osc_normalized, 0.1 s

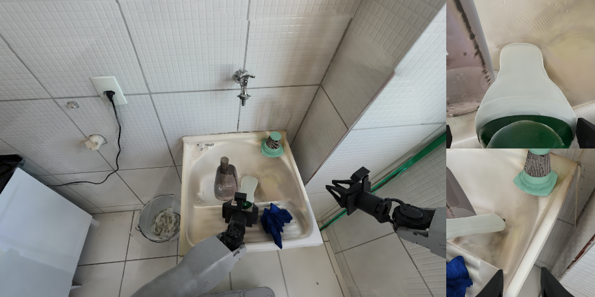R 429 -339 173, 77 39 -51, 46 -89 0, 28. L 462 -55 -16, 79 -29 -55, -28 -95 10, 90. Base. Head -5 55. Camera 166 55 784, 59 -6 -81, -9 -100 1

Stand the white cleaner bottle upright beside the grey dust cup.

[0.000, 0.000, 0.000, 0.000, 0.000, 0.000, 0.33, 0.005, -0.003, -0.005, 0.001, 0.001, -0.004, -0.99, 0.000, 0.000, 0.000, 0.000, 0.000]
